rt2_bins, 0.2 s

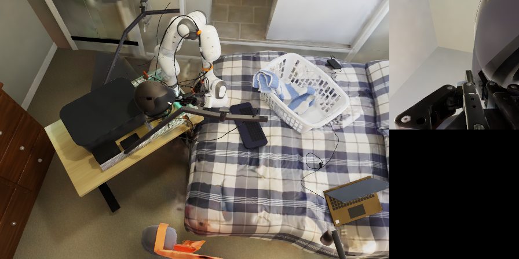R 300 -124 401, -29 -86 43, -22 -38 -90, 6. Camera 1051 -536 1642, -38 27 -88, 58 81 0

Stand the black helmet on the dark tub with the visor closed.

0 115 111 128 128 129 118 255
